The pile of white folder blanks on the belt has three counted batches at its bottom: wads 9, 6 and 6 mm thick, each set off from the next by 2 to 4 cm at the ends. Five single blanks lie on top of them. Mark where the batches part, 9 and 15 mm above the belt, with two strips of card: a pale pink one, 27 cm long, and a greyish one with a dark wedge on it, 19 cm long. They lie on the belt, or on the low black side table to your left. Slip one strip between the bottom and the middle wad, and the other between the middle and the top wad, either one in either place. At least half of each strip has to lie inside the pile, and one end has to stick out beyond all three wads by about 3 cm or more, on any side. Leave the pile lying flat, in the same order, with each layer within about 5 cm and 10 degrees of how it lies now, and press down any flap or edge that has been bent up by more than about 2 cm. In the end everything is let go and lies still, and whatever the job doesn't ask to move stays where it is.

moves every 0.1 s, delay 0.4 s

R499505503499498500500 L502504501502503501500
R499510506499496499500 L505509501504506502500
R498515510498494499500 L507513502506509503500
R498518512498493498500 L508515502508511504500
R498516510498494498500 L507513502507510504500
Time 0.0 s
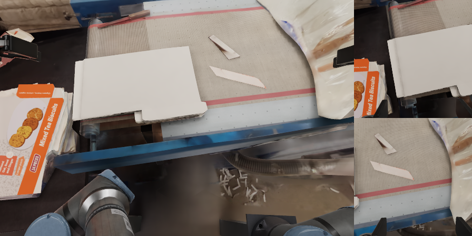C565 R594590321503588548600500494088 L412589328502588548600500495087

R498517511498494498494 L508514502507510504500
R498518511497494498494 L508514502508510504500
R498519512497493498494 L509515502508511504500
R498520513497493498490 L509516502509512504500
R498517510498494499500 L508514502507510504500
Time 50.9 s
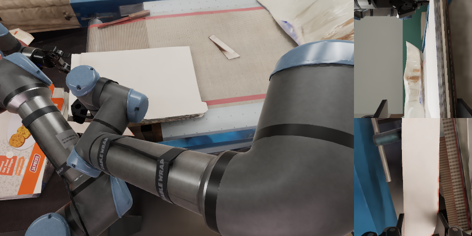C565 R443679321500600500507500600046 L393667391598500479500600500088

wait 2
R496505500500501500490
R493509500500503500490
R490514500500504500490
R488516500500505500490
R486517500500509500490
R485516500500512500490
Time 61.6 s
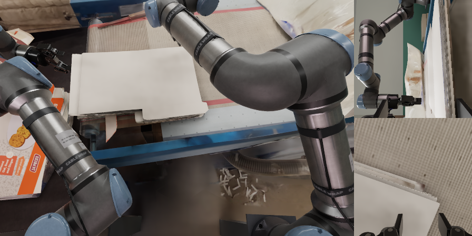C565 R511675427500600500587500549050 L388665391597500478500600500087

R572519527499495500500
R549514517499496500500
R529510509
R515507504
R507505502
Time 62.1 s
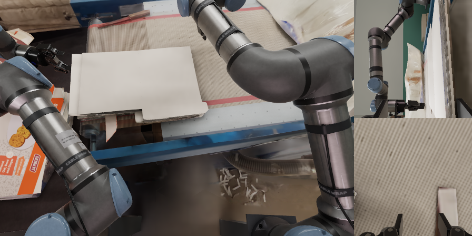C565 R540681441500600501583500556050 L388665391597500478500600500087

R503504500
R502504500
R501503499
R500503499
R500501500
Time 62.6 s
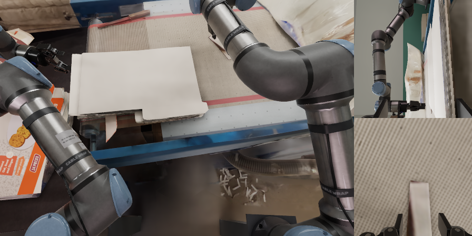C565 R547682443500600500582500557050 L388665391597500478500600500087

hold
hold
hold
hold
R499500500
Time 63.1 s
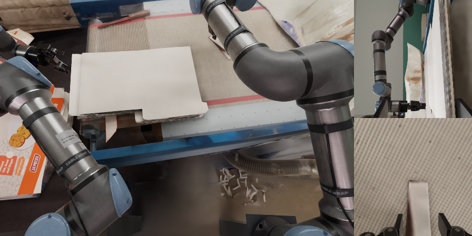C565 R547683443500600500582500558050 L388665391597500478500600500087

R499502500
R499503500
R499504500
R500505499
R500505499
R499505499
R499505500
R499505500
R499505500
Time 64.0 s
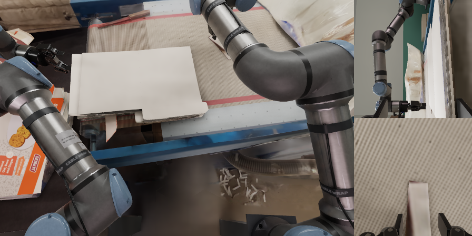C565 R547684443500600500582500557050 L388665391597500478500600500087

R499505500
R499505500
R499505499500501500500
R499505499
R499505499
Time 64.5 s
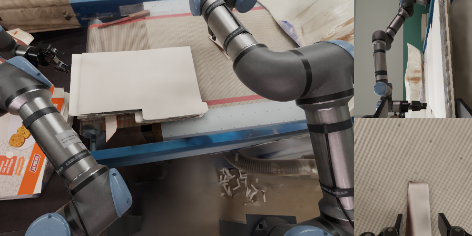C565 R547685443500600500582500557050 L388665391597500478500600500087

R499505500
R499505500
R499505500
R499505500
R499505500
